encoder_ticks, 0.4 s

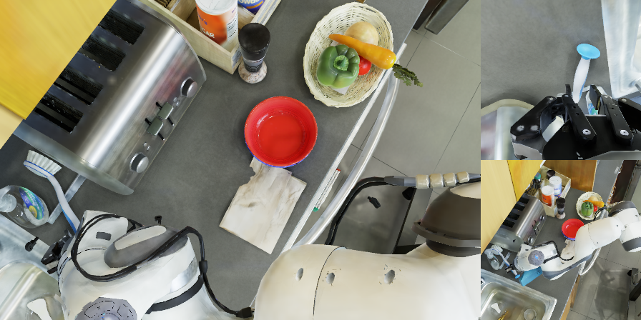R joints 37 68 -22 -61 -13 151 80, 815 303 46, 54 -18 -83, 57 80 20, 34. Camera 518 231 843, 8 -20 -98, -93 -38 0
2468,2827,1801,1351,1902,3762,2964,34

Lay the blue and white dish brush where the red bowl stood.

2421,2932,1815,1506,1915,3733,2947,35
